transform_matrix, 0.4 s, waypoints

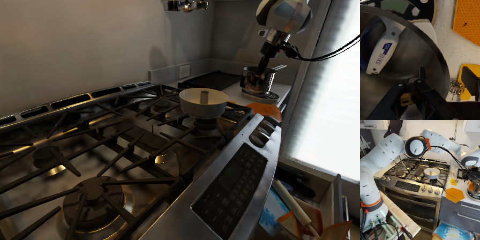R 716 -383 120, 24 9 -97, -56 82 -7, 54. Camera 163 409 333, 74 -49 -45, -53 -85 4
matrix: -0.790 -0.563 0.243 0.716 -0.560 0.824 0.088 -0.383 -0.250 -0.067 -0.966 0.120; gripper: 0.054

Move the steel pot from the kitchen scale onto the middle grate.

matrix: -0.789 -0.558 0.258 0.724 -0.561 0.825 0.068 -0.385 -0.251 -0.091 -0.964 0.105; gripper: 0.051
